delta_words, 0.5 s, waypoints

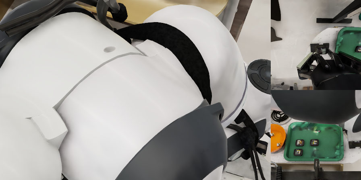R 201 912 332, 0 100 0, -95 0 30, 43. Camera 954, 0 88 48, 100 0 0

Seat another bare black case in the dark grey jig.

R right 2 down 22 tipaway 0 close 10
